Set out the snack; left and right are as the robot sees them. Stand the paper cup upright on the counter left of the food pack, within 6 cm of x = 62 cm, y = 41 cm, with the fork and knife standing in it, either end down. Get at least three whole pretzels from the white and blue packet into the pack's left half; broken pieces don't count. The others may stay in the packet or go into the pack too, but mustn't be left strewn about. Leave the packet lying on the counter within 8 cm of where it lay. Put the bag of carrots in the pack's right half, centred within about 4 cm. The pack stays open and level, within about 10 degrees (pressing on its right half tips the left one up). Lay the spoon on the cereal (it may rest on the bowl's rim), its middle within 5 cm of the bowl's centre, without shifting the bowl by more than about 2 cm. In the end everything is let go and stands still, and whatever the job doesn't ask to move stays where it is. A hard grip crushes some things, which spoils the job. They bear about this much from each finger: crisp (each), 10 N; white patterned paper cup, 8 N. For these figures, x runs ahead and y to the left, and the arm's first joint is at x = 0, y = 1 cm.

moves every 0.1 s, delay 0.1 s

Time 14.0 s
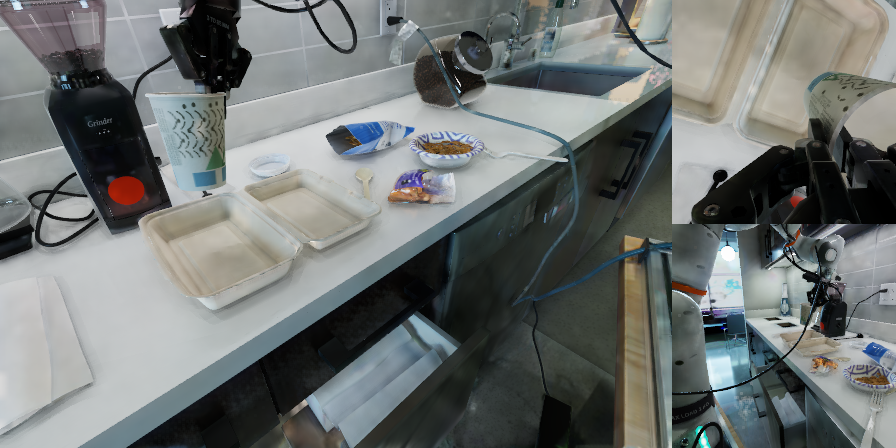C534 R456529358487594468462465414008e574448332

R476494460497502501500
R480495467497502501500
R479496466498502501500
R477497466498502501500
R475498463498502501500
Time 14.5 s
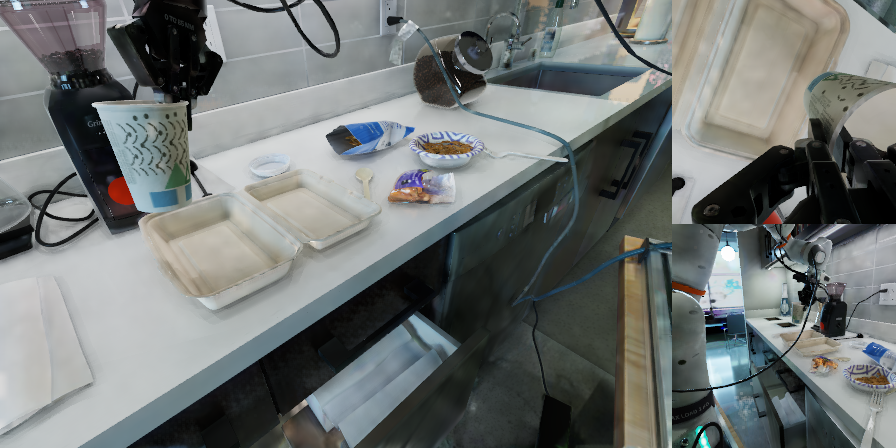C534 R449528344486593467462464415008e572448328

R478499470
R476505470
R475511470
R472517467
R475515474
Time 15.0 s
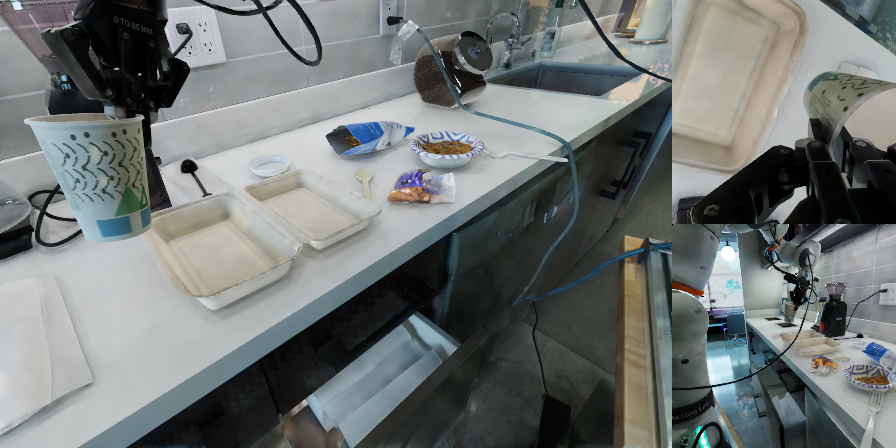C534 R444528330485593467462463415008e569448325

R479525482500501499500
R482534490502502499500
R484542493503502498500
R486536495
R489534498502501499500
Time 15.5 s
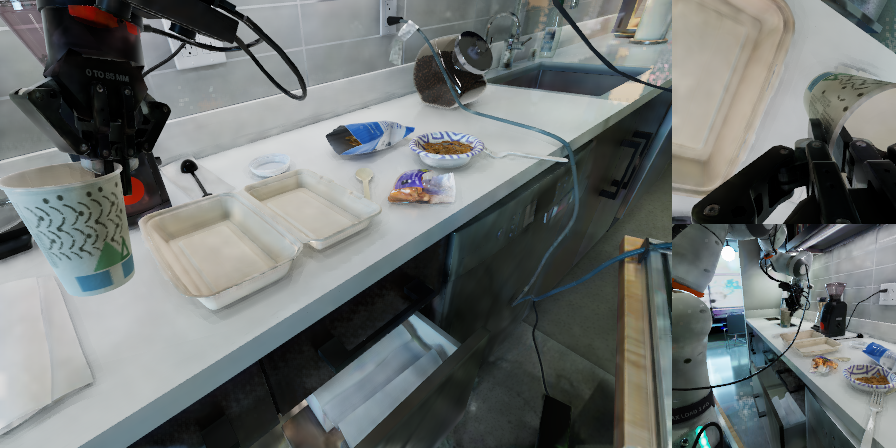C534 R439538323487594469462466414008e565451324

R491530501502502499500
R493527504502502499500
R493525504502502499500
R493519504
R492516502504502498500
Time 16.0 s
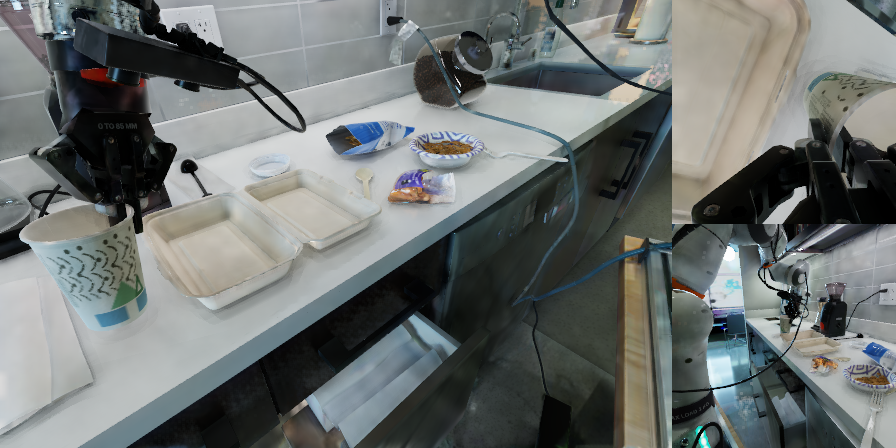C534 R439548322488595472461470413008e562454324

R492514501505502497500
R491512499506502497500
R490509499504502498500
R489509500505502498500
R488509502506502497500
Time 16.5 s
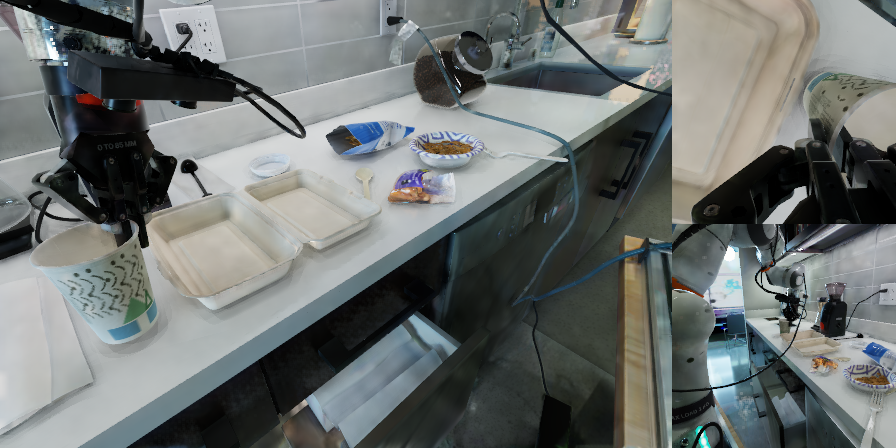C534 R439552320491597479460477411008e560455322

R487511502507502497500
R487509501505501497500
R488507501502501498526
R489505503501502498526
R490503505500502498524
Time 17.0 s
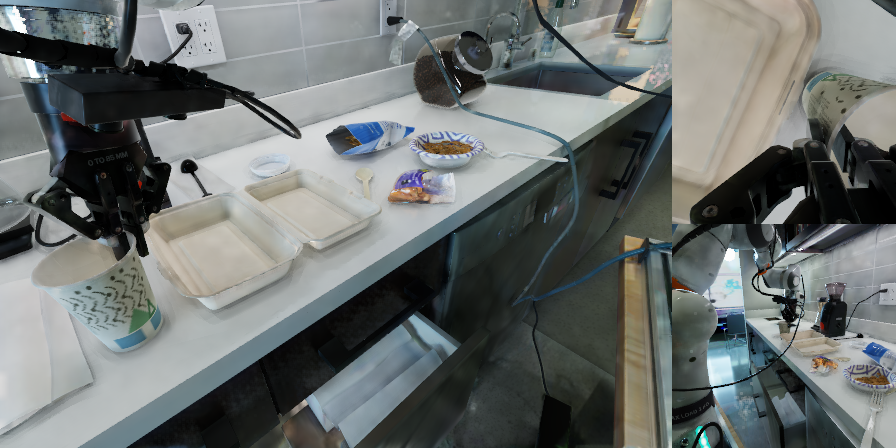C534 R438554319493599485460484410014e559456320

R490503506500502498516
R490503504499501498507
R490502503
R491499502
R493497501
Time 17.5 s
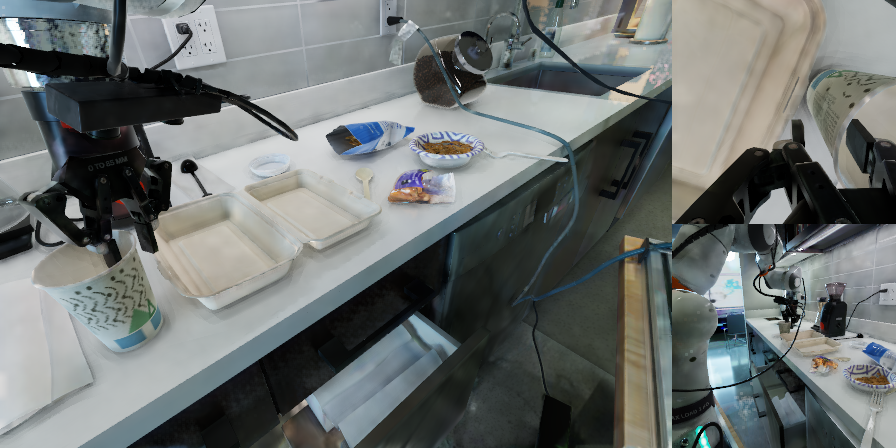C534 R437556320495599485459485410033e557458321

R496495501
R499495500
R501497500
R502499500
R503500500
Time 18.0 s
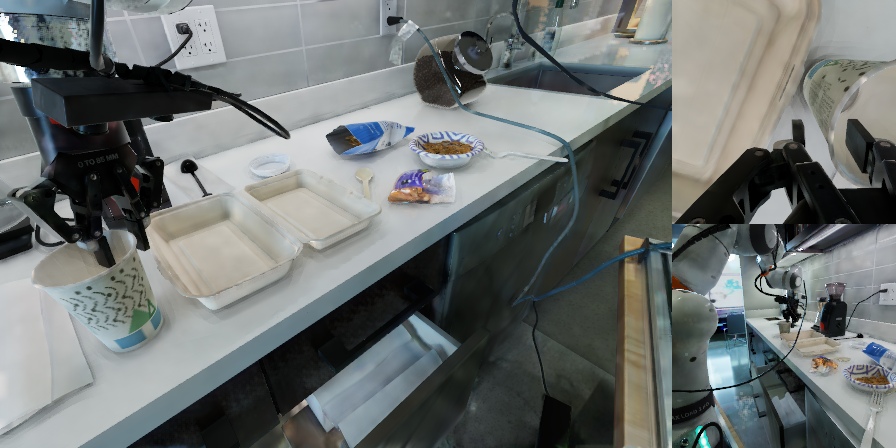C534 R435555321494599485459484410033e555459321

R503500500
R503500500
R503500500
R503500500
R503500500
R503500500
R503500500
R502500500
R502499500
R501498500
R501498500
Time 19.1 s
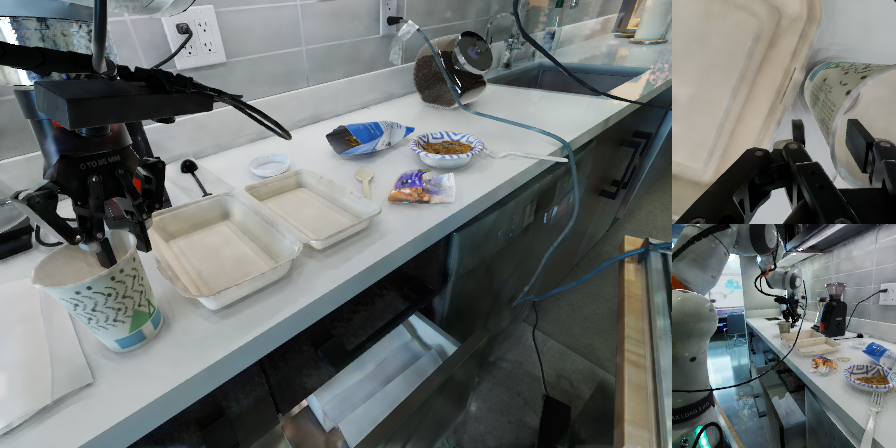C534 R436556320495599485459484410033e555459321

hold
hold
hold
hold
hold
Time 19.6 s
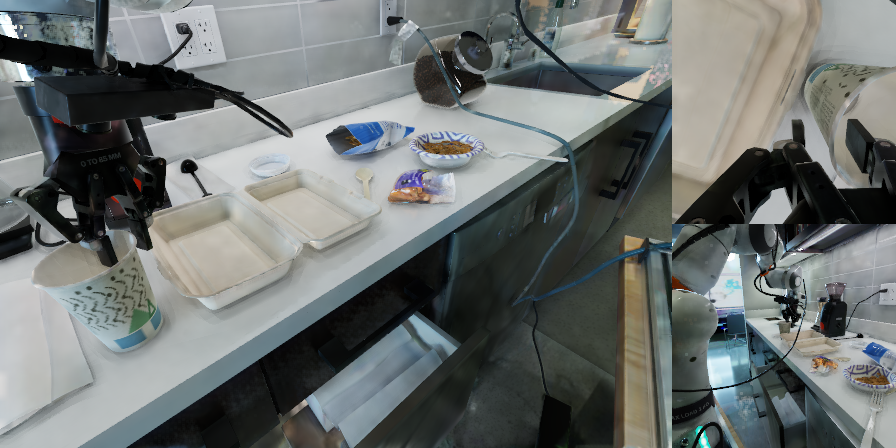C534 R436555320495599485459484410033e556458321

hold
R499486502
R499473503
R502451506500502501500
R507435509
R517443517500507498492
R526459523499511497492
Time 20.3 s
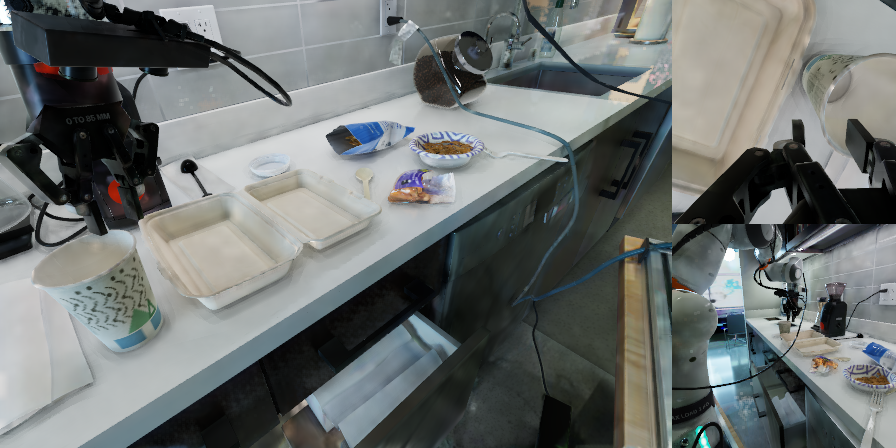C534 R437543323493599487458485411032e560455320

R533477527499514496494
R527492518498511496500
R531502516498512496500
R533506516497513496500
R537508519497515496500
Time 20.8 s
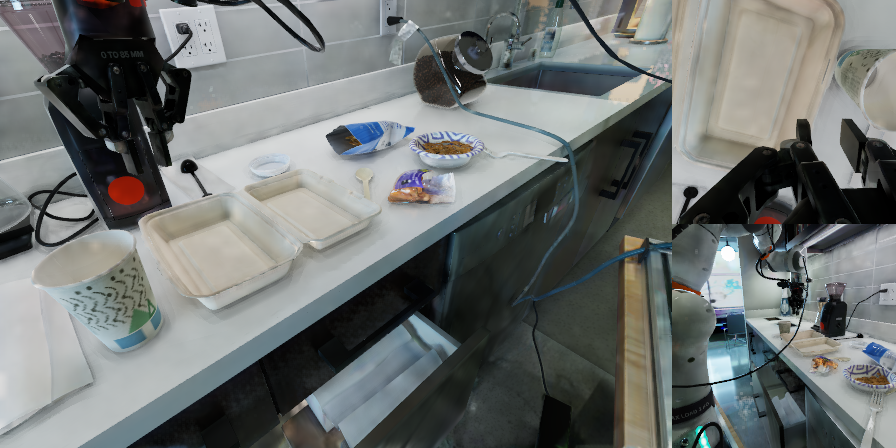C534 R446535334494599490445489417025e568448320

R528505515498512498500
R528505516498513499500
R529506516498514500500
R533508520498515500500
R526506515498512500500
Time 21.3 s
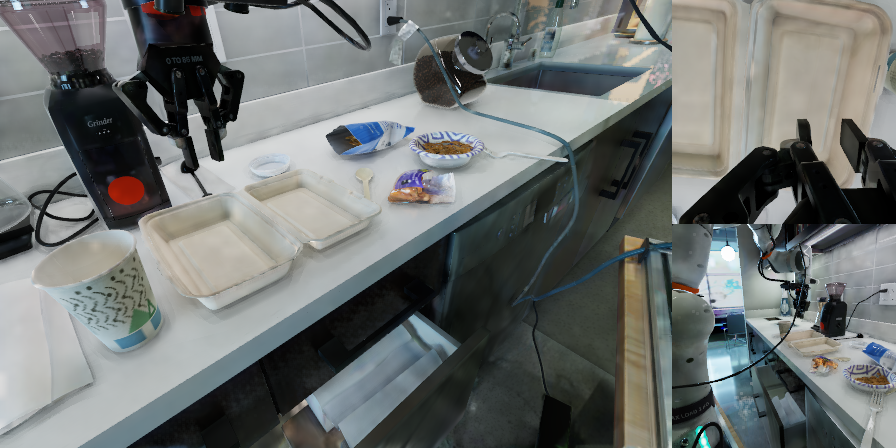C534 R458538343497600492431492428025e574444320

R527507516498513500500
R528507516499514500500
R531509519499515500500
R524506514499512500500
R525506516499512500500
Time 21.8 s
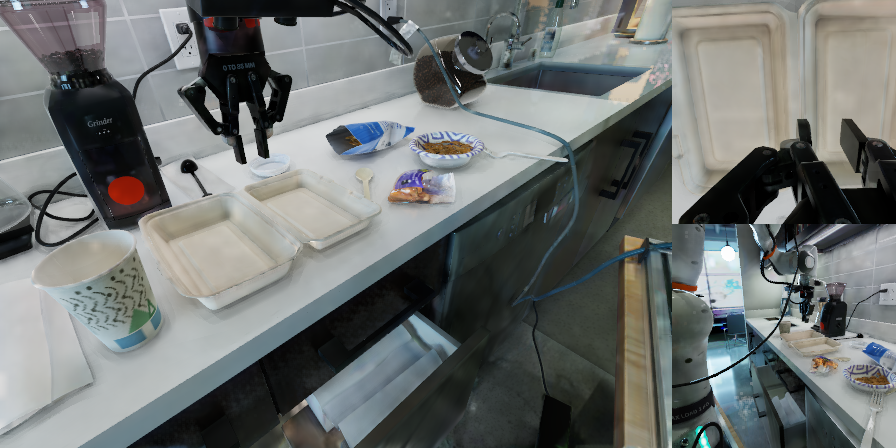C534 R470542353498600493420494440025e580441320

R526507518499514500500
R529508522499515500500
R522506517499512501500
R523506518500512501500
R524506519500514500500
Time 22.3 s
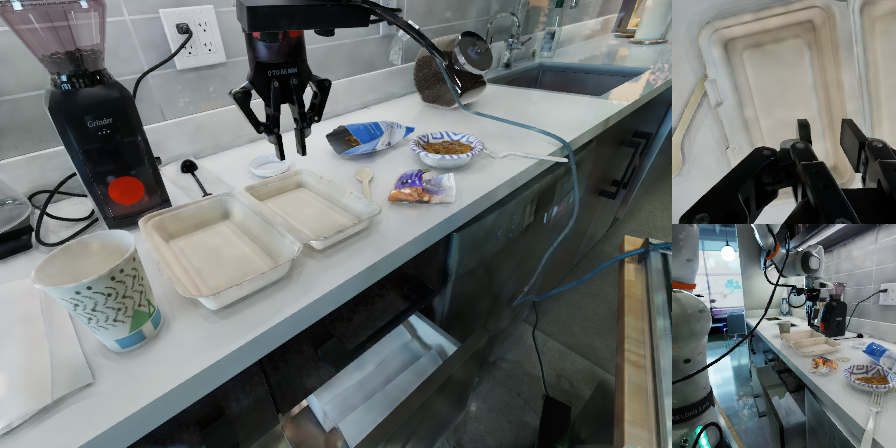C534 R480545362499600495411496454025e586439320

R528508522500515500500
R522506517500512500500
R523507519501512500500
R524509521501513500500
R528511525502515500500
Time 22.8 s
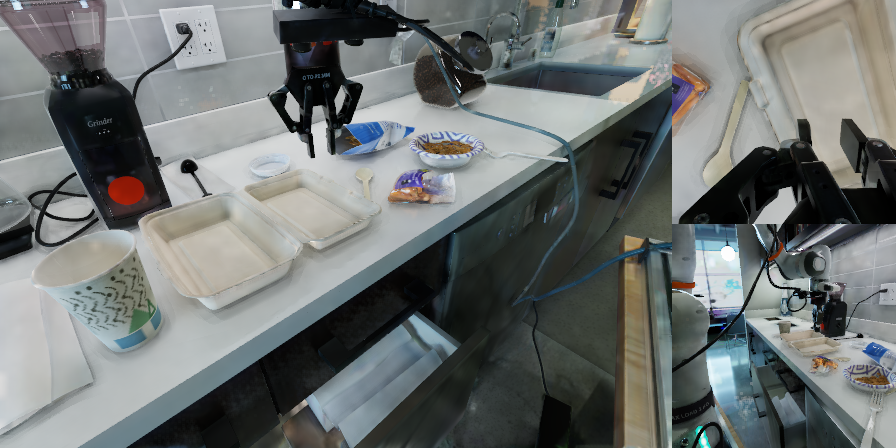C534 R491549370499600495405498469025e590437320

R522508520502512500500
R522510521502512500500
R520511519502511500500
R519512519503511499500
R517511518503510499500
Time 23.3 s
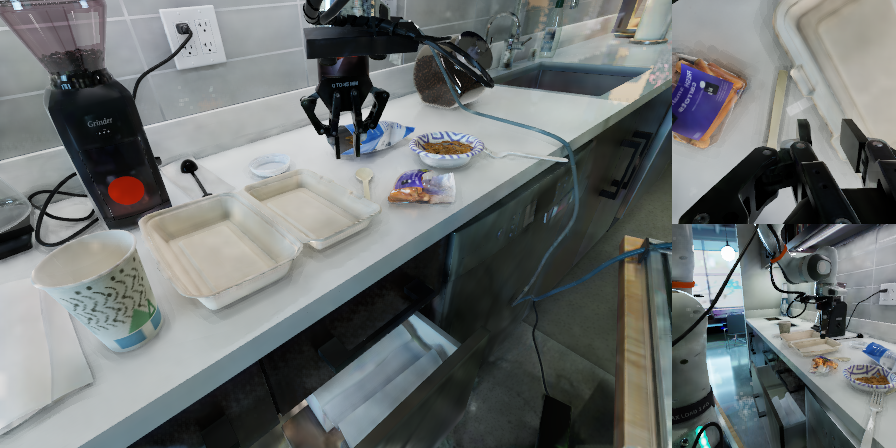C534 R501554378499600496401499485025e592436321

R512509515502508500500
R509507512502506500500
R506506510502505500500
R504505509502505500500
R503504508501504500500
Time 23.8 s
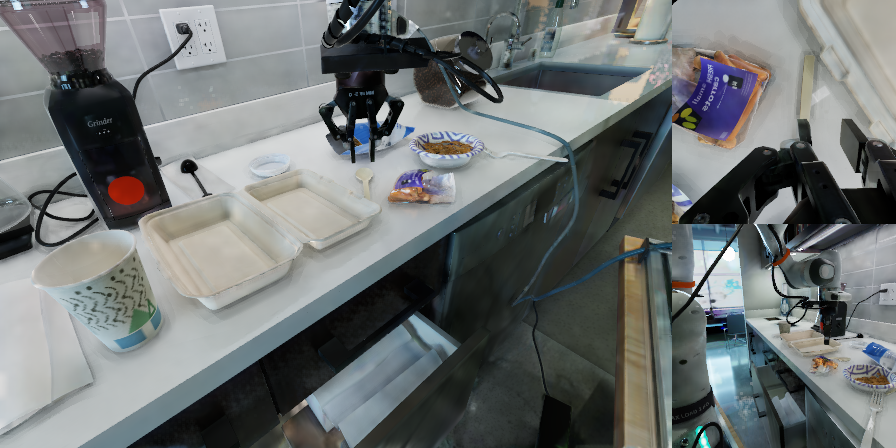C534 R507558383500600498400500495025e593436322

R503504508501503500500
R502504509501503500500
R502505509502503500500
R500503508502503500500
R498502506
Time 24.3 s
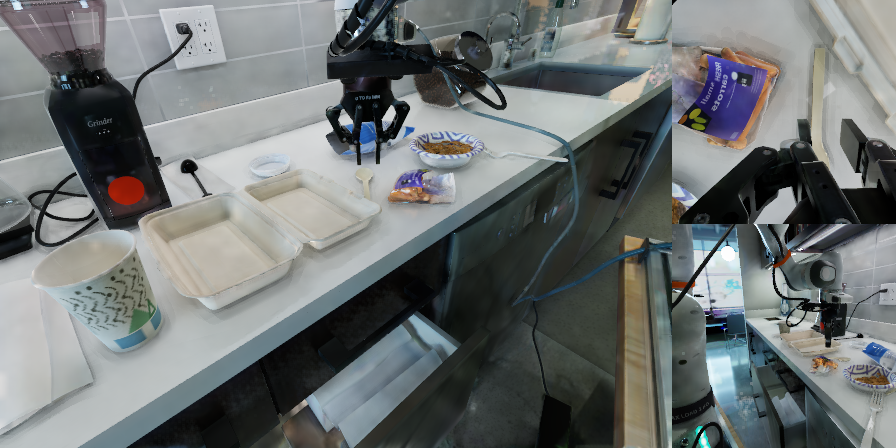C534 R509560384500600498400500499025e593436322

R497501505
R496500505
R496499505
R496500504
R496500503
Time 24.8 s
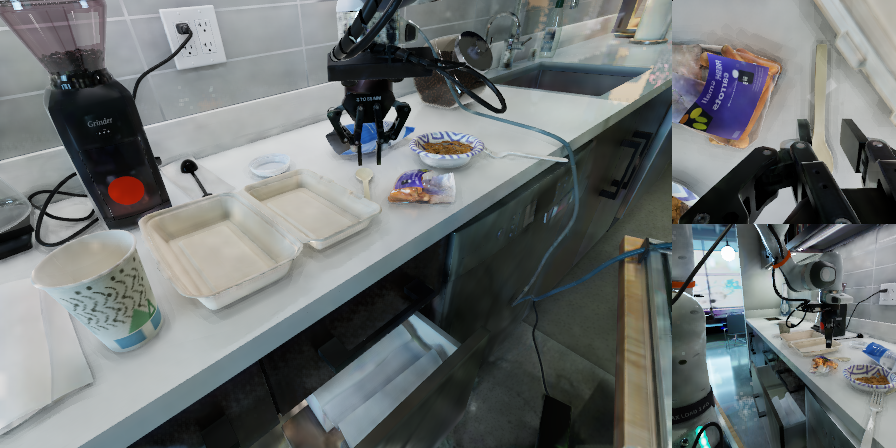C534 R509560385500600500400500501025e593436322

R496500502
R496500502
R496500502
R497501501
R498501501
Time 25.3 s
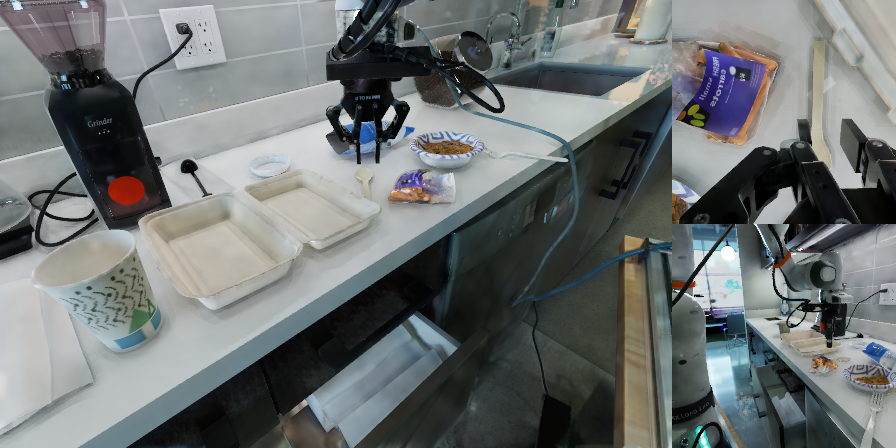C534 R509560386499600500400499501025e593437322

hold
hold
hold
hold
hold
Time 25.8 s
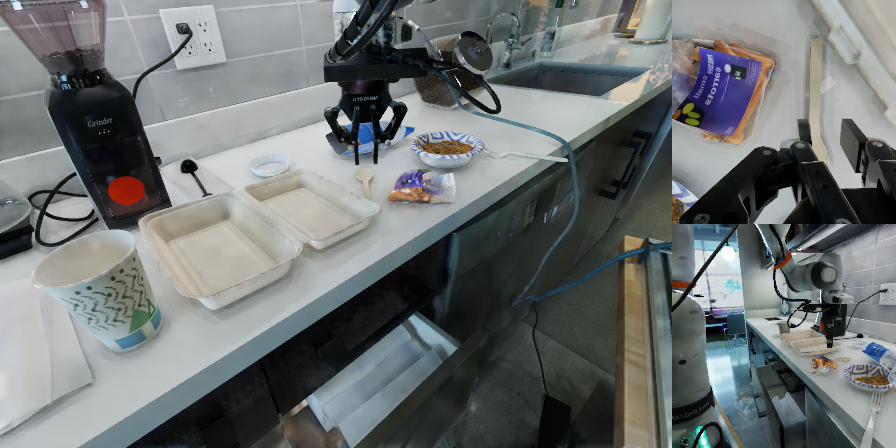C534 R508561386500600500400500501025e592437323

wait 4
R500510498499499500500
R499520497499498500500
R498529497
R498532498
R497531500
R498523500
R499517500
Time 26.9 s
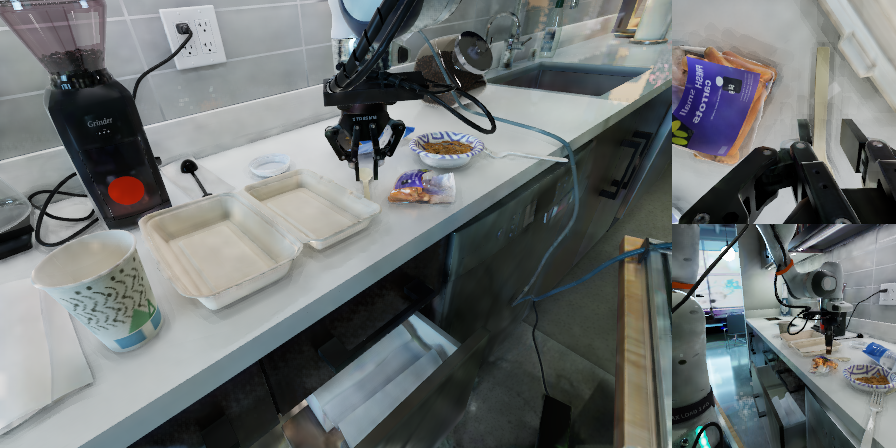C534 R508569385502600499400502500025e588439325

R499513500501498502500
R499509500501498502500
R499510499501498503500
R499511500501498503500
R500510500501498502500
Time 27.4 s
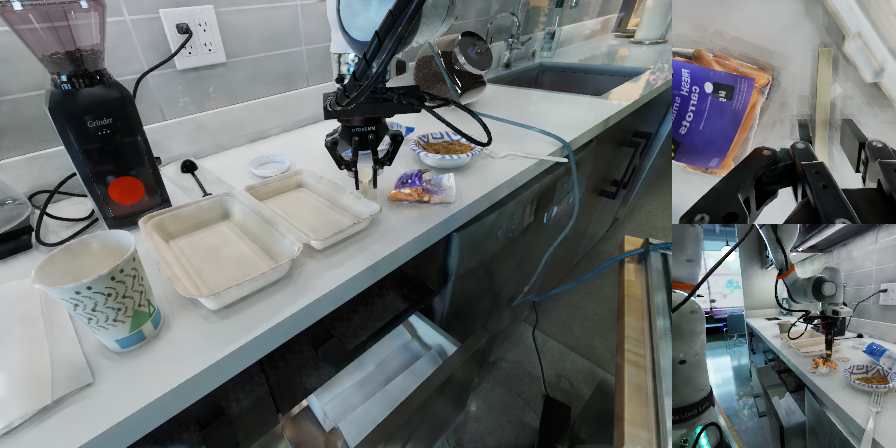C534 R508573385502600499400502500025e586440327

R501511499
R501512499
R500511500501498503500
R500508500501498503500
R501506500
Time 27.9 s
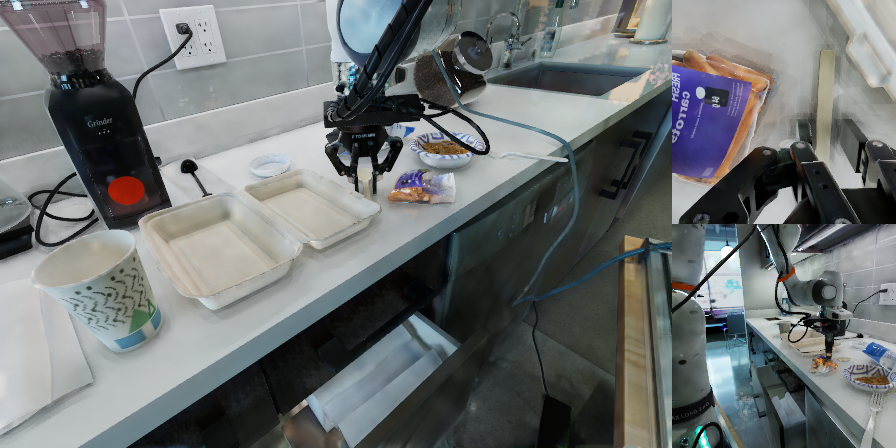C534 R508575385502600499400502500025e585441328

R500500500500500500500
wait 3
R500501500500499501500
R500502500501499502500
R500502500
R500502500
R500502500
R500502500
R501502500501499502475
R501502499500499501475
R502502498500499501477
R503502498499499500486
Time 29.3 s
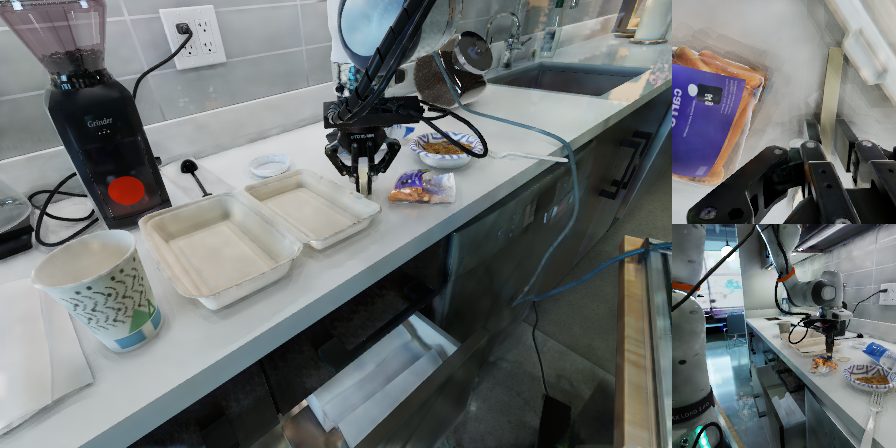C534 R507575386500600500400500499012e584441328

R503502498499499500490
R503502498499500500490
R503502498499500500490
R503502498
R503502498
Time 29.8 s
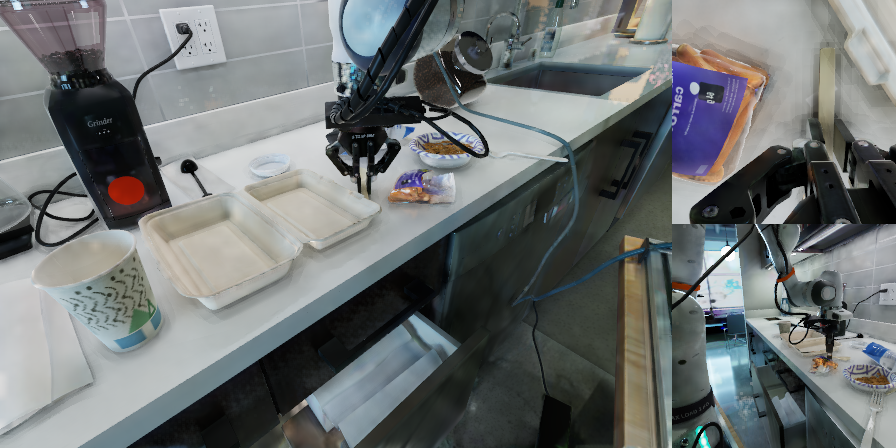C534 R507575386500600500400500498010e585441328

R502502498
R502502498
R502502498
R502502498
R502502498
R502502498
R502502498
R502502498
R502502498
R501502498
R501502498
R501502498
R501502498
R501502498
R501502498
R502489498
R502476498
R507455500
R510434504499500500490
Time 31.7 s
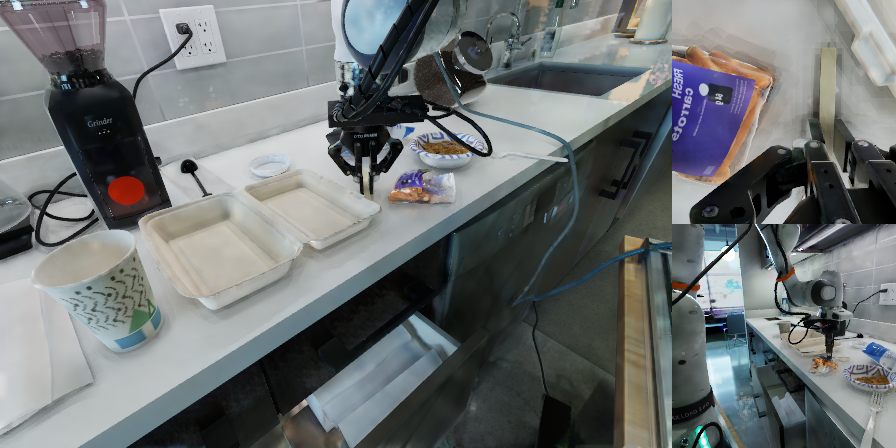C534 R508575385500600499400500498010e586440327

R522425512498500501490
R533424519496500501490
R539440523496500501490
R540456524496500501490
R537469522496500501490
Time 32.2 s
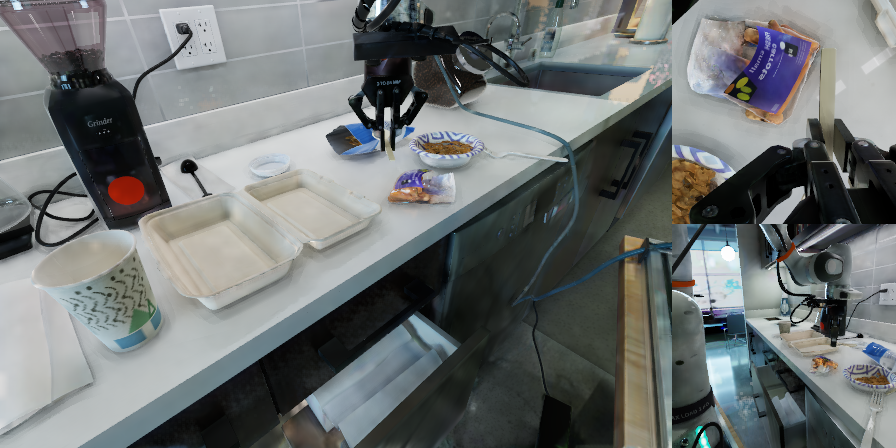C534 R520555391501600496400501498010e598435321

R536480520496500500490
R536486519496500500490
R537488520496500500490
R525488514497500501490
R524491514497500501490
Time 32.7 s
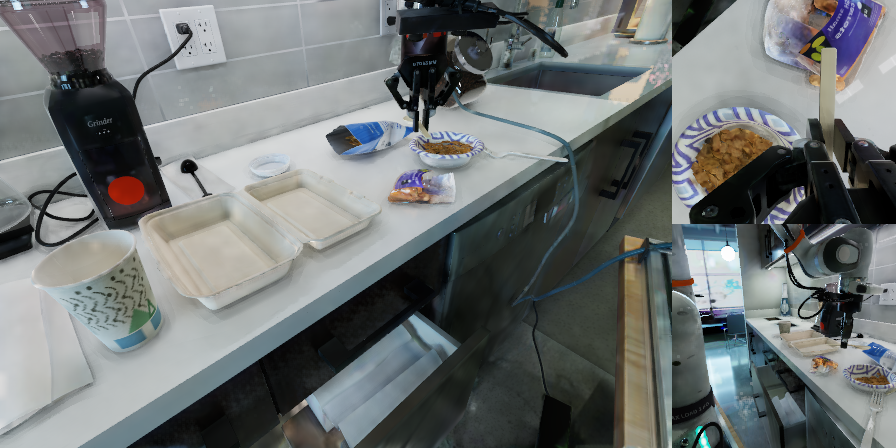C534 R536552399501600491400501498010e603434321

R526495514497500501490
R531499517496500501490
R530507518496501501490
R525512518497501501490
R518515516497500500490
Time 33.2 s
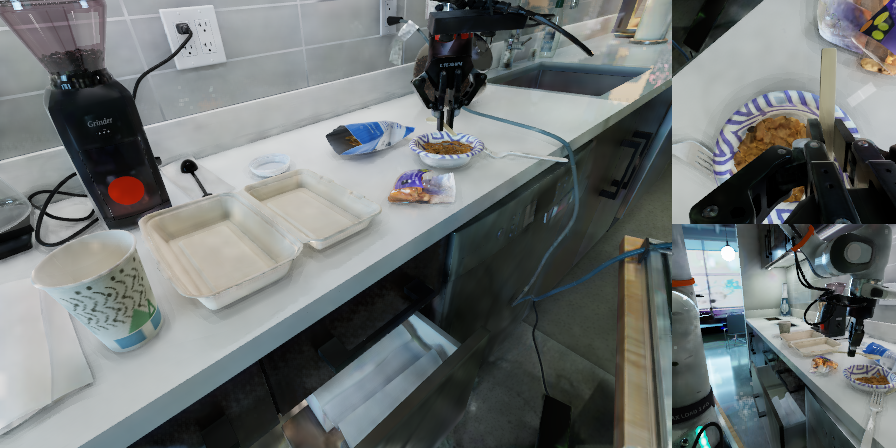C534 R549555404501599486400500498010e605434322

R509512515
R502512514
R498510513
R497508512
R496504512
